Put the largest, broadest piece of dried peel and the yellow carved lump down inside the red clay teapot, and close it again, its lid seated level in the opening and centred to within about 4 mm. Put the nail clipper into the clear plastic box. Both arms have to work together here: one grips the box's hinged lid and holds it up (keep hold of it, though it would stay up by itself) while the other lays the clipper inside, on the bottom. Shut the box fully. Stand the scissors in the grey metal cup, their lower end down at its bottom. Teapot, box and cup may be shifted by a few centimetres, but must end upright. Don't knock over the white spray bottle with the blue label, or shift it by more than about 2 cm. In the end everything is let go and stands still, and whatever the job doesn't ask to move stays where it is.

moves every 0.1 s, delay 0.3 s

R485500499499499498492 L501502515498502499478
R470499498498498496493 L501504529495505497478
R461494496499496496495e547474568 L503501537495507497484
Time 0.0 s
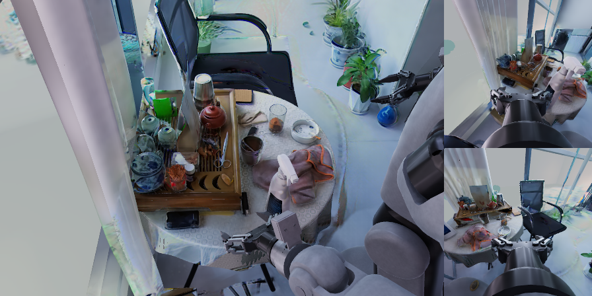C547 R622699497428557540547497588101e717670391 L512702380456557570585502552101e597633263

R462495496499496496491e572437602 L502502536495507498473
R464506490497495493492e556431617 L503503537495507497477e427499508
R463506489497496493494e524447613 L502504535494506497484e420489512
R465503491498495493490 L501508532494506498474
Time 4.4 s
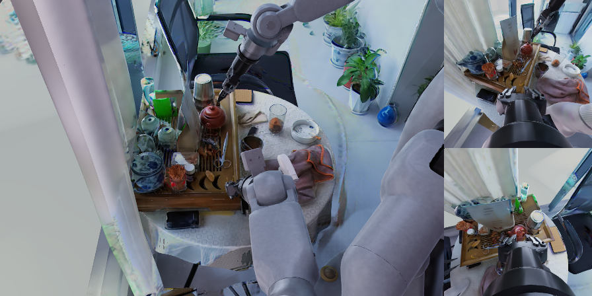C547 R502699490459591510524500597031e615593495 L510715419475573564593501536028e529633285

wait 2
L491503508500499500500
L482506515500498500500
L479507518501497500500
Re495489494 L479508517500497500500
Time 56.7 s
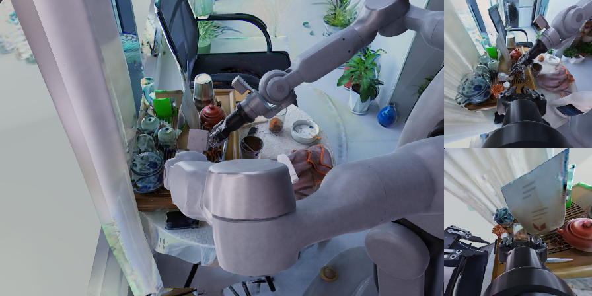C547 R485718448427566482509536593048e616632496 L493704424507575566599502488031e512590310

R502503488517498500500
R502504491518498499500
R502503491514499499500e489507490
R502503492510499500500e494512492
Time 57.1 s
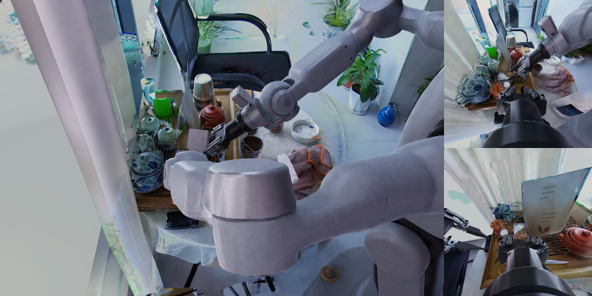C547 R485719447427568501509509599048e610632493 L493704424507575566599501488031e512590310

R502503492503499500500
R502502492
R502502494499499499514
R502502494499499499509
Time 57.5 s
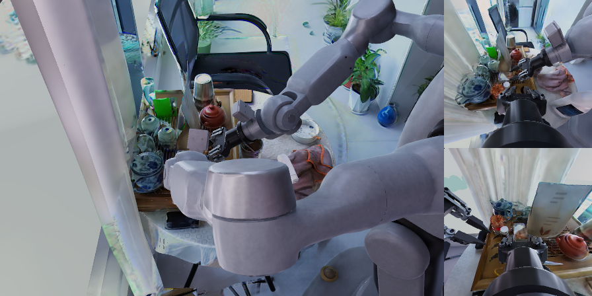C547 R485719446426567512509492599048e606633489 L493704424507575566599501488031e512590310

R502502494499499499505
R501500496
R500499498
hold
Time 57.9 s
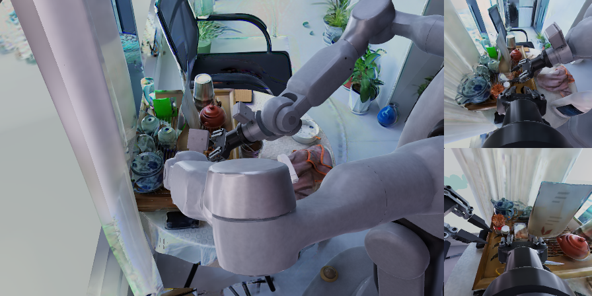C547 R485720445427567511509493599057e606633489 L493704424507575566599501488031e512590310

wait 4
R509490501
R518479502
R524477509
R527480512e532500520
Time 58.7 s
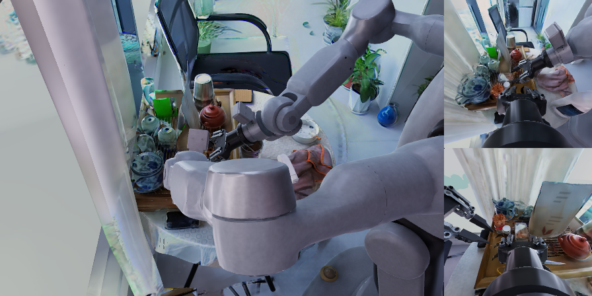C547 R487719444427568511508493599057e607632491 L493704424507575566599501488031e512590310

R529483516e536503520
R519489508
R518489509
R524486514
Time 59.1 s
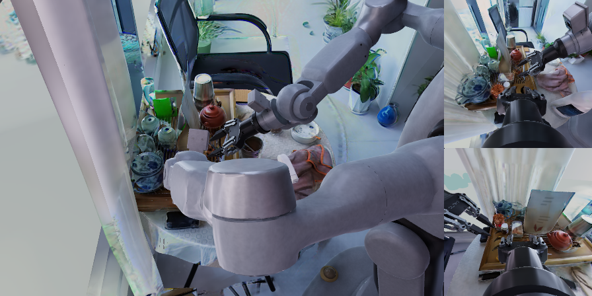C547 R498711449427568511508493599057e616629497 L493704424507575566599501488031e512590310

R528484519
R519489511e524499509
R519490511e526501509 L504504505505501500500
R525489514 L508507510509501499500
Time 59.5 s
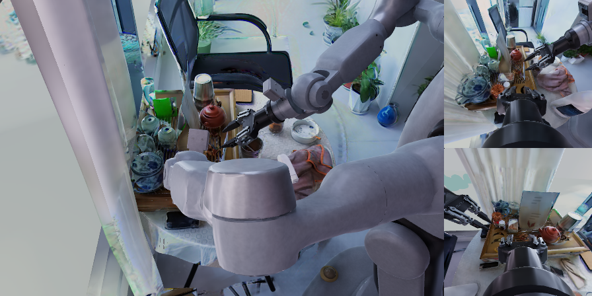C547 R507706454427568511508493599057e627627502 L493704424507575566599501488031e512590310

R529487518 L510511509509501498500
R518490511 L505505507506500499500
R519493512499500500500 L504505507506500499495
R526493516498499499500e538498506 L507506511509501499495
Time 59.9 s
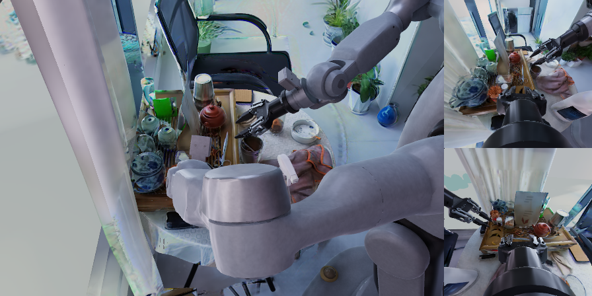C547 R516702460427568511508493599057e639625506 L496707427509568573599501486031e511593311

R531492522e545497505 L508511509509501499500
R519493512 L505506507506500500500
R519495512499500500500 L504507507505500499500
R525495517499499499500 L505507511507501499500
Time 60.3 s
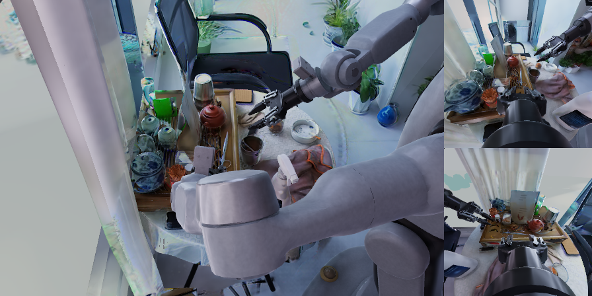C547 R526699466428569509507495600057e652622508 L499709431511559580599501486027e509598313

R530496523499500499500 L505511510507501499500e493517510
R519496514 L502506507504500500500e497512504
R520497515499500499500 L500507506
R526496517 L501508509
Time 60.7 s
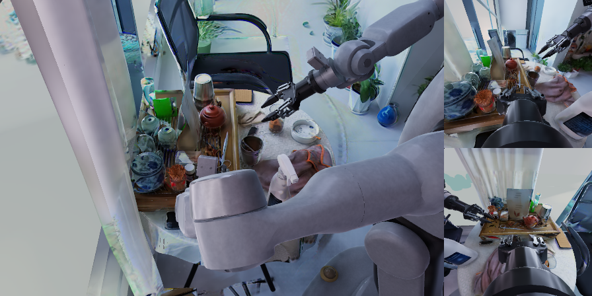C547 R536697471428569506506497600057e666620508 L501713434512551585599501485027e506602317

R529495523499500499500 L502511509
R520497513 L500507506
R515497514 L500503503
R516498511499500500500 L499500501
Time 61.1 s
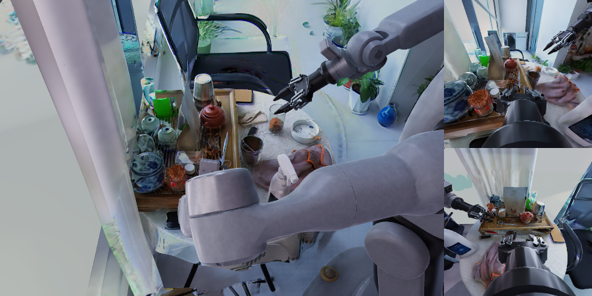C547 R546696477430571504504499600057e679617506 L502716437512551585599501485027e505605321

R515498512 Le501505495
R512498510500500499500 Le501505494
R510498508
R507498508
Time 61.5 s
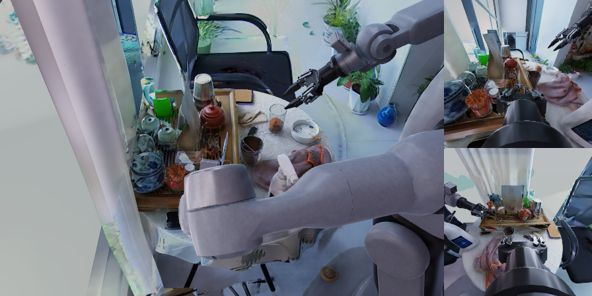C547 R552695481430571503504500600057e688615504 L501717438512551585599502485027e504606322

R506499506
R506499505
R506499505
R505499505499500500500
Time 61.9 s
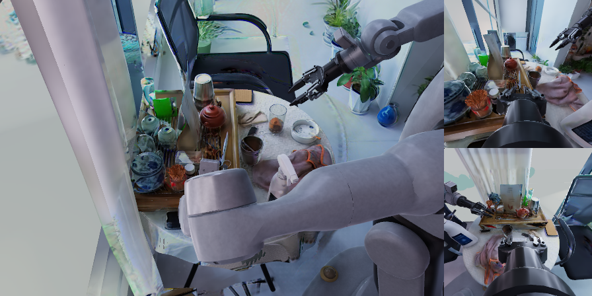C547 R555695483430572502503500600057e692615502 L501717438512550586599502485027e504607321

R505499505
R504500507
R502500505e500494500
R501500504e499494501
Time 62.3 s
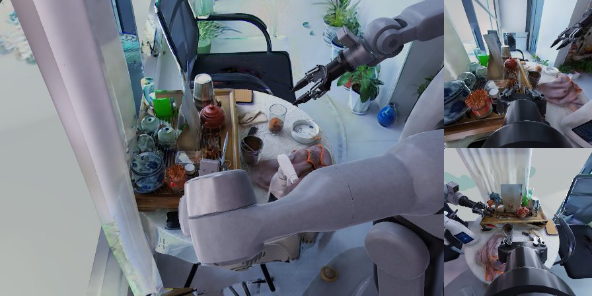C547 R557694484430572501503501600057e694614501 L501717438512550586599502485027e504607321

R499499503
R499500502
R500500502
R500499502
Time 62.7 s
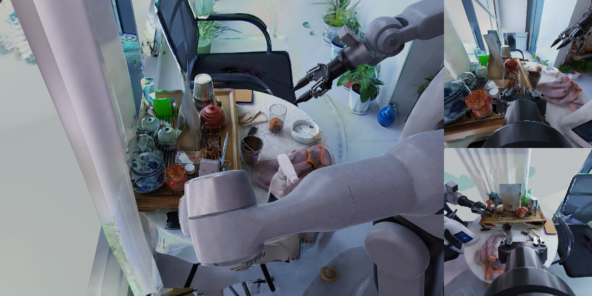C547 R558695485430572501503501600057e695613501 L501717438512550586599502485027e504607321

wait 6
L503504514
L505508526
L505504521
L502504517
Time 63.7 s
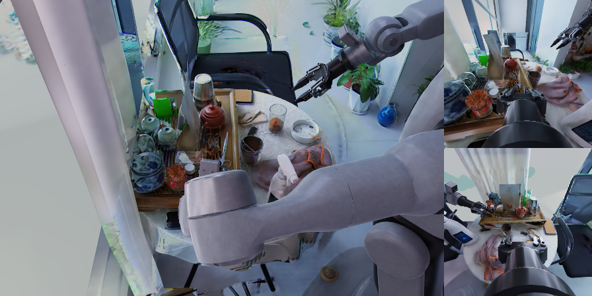C547 R558694485430572502503501600057e695613501 L501718439511551585599502486027e504608323

L501506518
L504504520e497510512
L501503515e498509507
L501504511
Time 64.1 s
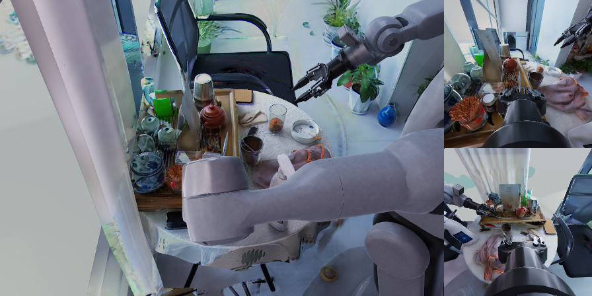C547 R558694485430572502503501600057e695613501 L504720448512551585599501485027e502610330

L500504509
L501504507
L500502506
L501502506
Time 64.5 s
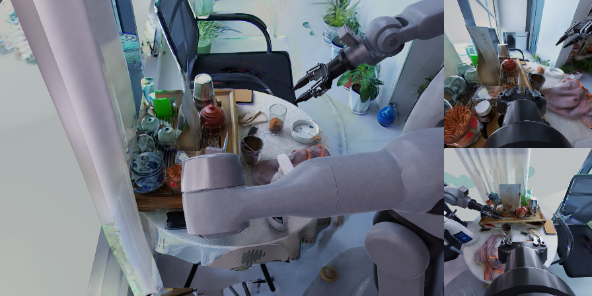C547 R558694485430572502503501600057e695613501 L504722452512551585599502485027e501613334

L500503506
L501504506
L500503505
L500502503500500500474
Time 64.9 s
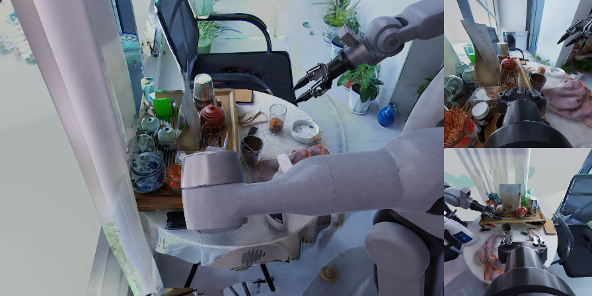C547 R558694485430572502503501600057e695613501 L504724454512551585599502485027e501614336

L500502501500500500474
L500502500500500500484
L500501500500500500492
L500501500500500500492
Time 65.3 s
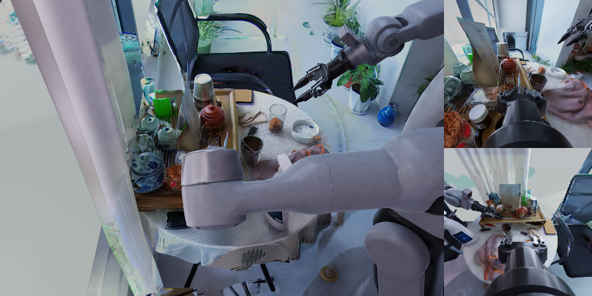C547 R558694485430572502503501600057e695613501 L504724455512550586599502485010e501614337

L500501500500500500492
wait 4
L501492500
L501482500
L500476502498504503492
L501476503496508505492
L500477505494511507492
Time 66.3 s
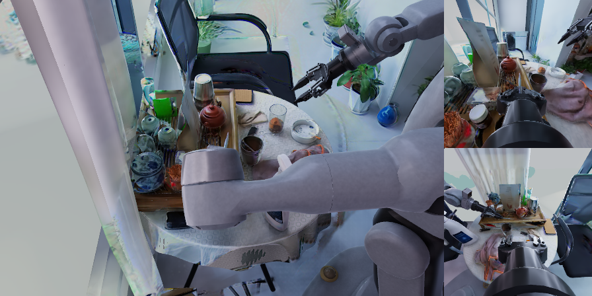C547 R558694485430572502503501600057e695613501 L504722455512551585599502485010e501612337

L501479505493513508492e502481501
L501478506493514509492e502482504
L498478506493513510492
L500478508493513510492
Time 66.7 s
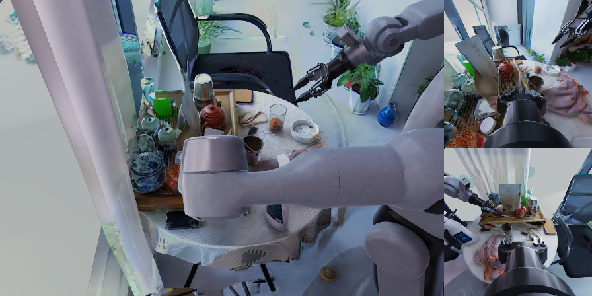C547 R558694485430572502503501600057e695613501 L505715455520561577595508469010e501604337

L502480507493514509492
L502484507493514509492
L500486507493513510492
L502488505492513510492
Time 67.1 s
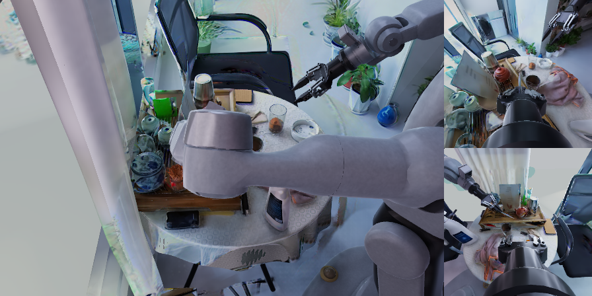C547 R558694485430572502503501600057e695613501 L506708457525572564585515450010e502595342

L502489505492514509492e504487520
L502490506493514509492e505489521
L501490507493513509492
L503489506492514510492
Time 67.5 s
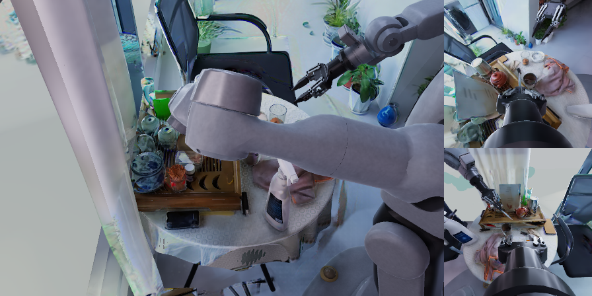C547 R558694485430572502503501600057e695613501 L508704458527583549570518431010e505587352

L502490506493513510492
L503491506493513509492
L503492505492514509492
L503490507492514509492
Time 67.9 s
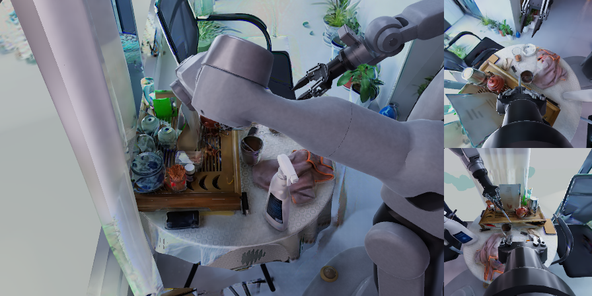C547 R558694485430572502503501600057e695613501 L509701460523591534553517417010e508582363

L503490507493513509492e511492524
L503491507493514510492e511494522
L505491507492514509492
L506491507492514509492
